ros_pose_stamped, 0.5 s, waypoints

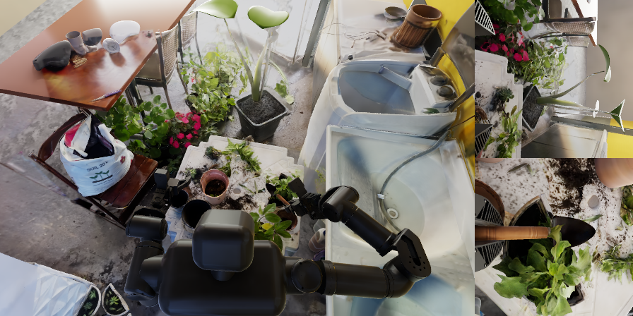R 350 -279 151, 38 31 -87, 64 -77 1, 15. L 476 221 258, 94 -16 -29, -17 -99 0, 94. Camera -151 -20 1257, 57 -2 -82, 1 -100 3
right_pose: {position: {x: 0.3495, y: -0.2786, z: 0.1505}, orientation: {x: -0.911, y: -0.328, z: -0.237, w: 0.082}}
right_gripper: {position: 0.0153}
left_pose: {position: {x: 0.4756, y: 0.2210, z: 0.2582}, orientation: {x: 0.801, y: -0.066, z: 0.593, w: 0.052}}
left_gripper: {position: 0.0944}

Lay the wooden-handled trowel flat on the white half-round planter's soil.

right_pose: {position: {x: 0.3494, y: -0.2786, z: 0.1403}, orientation: {x: -0.911, y: -0.328, z: -0.237, w: 0.082}}
right_gripper: {position: 0.0000}
